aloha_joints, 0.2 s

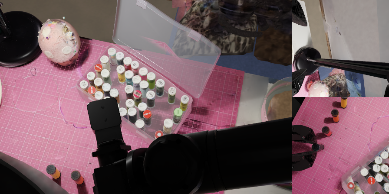R joints -78 -49 129 -141 -118 7 -68, 168 -114 66, 13 6 -99, 44 -90 0, 16. L joints 20 10 28 -154 -14 75 -55, 376 337 235, 78 -22 -59, -27 -96 0, 92. Camera 40 -198 865, 37 10 -92, 22 -98 -1
[0.343, 0.179, 0.496, -2.685, -0.250, 1.302, -0.966, 1.00, -1.359, -0.851, 2.254, -2.463, -2.054, 0.114, -1.188, 0.17]

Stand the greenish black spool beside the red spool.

[0.343, 0.179, 0.496, -2.685, -0.250, 1.302, -0.966, 1.00, -1.357, -0.847, 2.255, -2.453, -2.051, 0.115, -1.180, 0.10]
